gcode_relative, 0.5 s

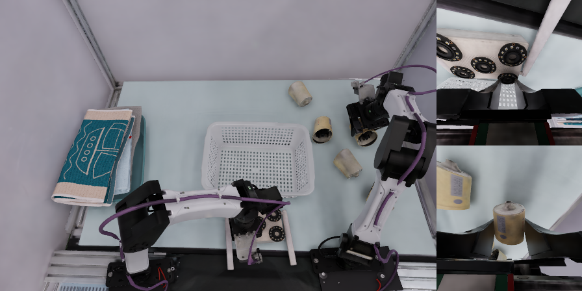R 420 -460 59, 36 7 -93, 20 -98 0, 63. L 141 -9 55, 5 0 -100, -9 100 0, 33. Camera -171 24 959, 54 3 -84, -5 -100 -6

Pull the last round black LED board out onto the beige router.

T1 G91 G1 X0.2 Y0.6 Z0.3 A-0.1 B-0.2 C0.0 S22.0
T2 G91 G1 X-0.5 Y-0.3 Z0.4 A0.0 B0.2 C0.0 S0.1
